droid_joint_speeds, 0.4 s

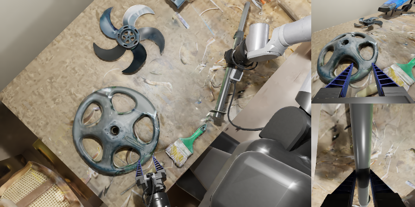R joints -39 -99 88 -108 103 -28 11, 175 -469 75, -2 5 -100, 96 29 0, 37. L joints 21 49 -36 -126 -13 13 62, 257 112 126, 68 -55 -49, -65 -76 -6, 60. Camera 307 -32 1166, 5 -8 -100, -83 -56 0

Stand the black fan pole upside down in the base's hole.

[0.00, 0.00, 0.00, 0.00, 0.00, 0.00, 0.00, 1.00, 0.15, -0.33, 0.14, 0.20, -0.08, -0.31, -0.02, 0.40]
